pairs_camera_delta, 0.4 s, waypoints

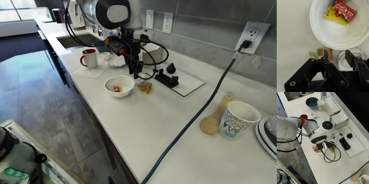R -24 -87 603, 2 76 65, -53 -55 65, 40. Camera 404, -1 -78 -63

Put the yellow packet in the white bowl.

position x=+69 y=-2 z=+27 rotation rx=-2.4 ry=-28.3 rz=-22.8 grip=-1
